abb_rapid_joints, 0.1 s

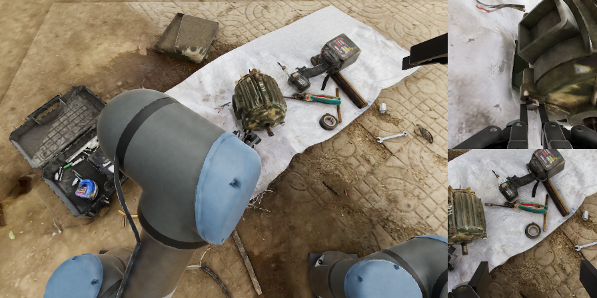R joints -72 -54 -111 -75 83 15, 378 -360 440, 50 2 -86, 1 -100 -2, 88. L joints -125 -133 -135 58 106 -64, 439 -73 56, 85 -26 -46, 19 -66 72, 12. Camera 66 -2 746, 42 2 -91, 2 -100 -1
T_ROB_R: MoveAbsJ [-71.9,-54.0,-111.4,-75.4,82.6,15.3], vmax, fine, tool0;
T_ROB_R: g_MoveTo 87.6;
T_ROB_L: MoveAbsJ [-124.9,-132.5,-134.7,58.4,105.8,-64.2], vmax, fine, tool0;
T_ROB_L: g_MoveTo 11.7;

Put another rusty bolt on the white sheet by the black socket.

T_ROB_L: MoveAbsJ [-125.4,-132.2,-134.9,57.6,106.3,-64.3], vmax, fine, tool0;
T_ROB_L: g_MoveTo 0.5;
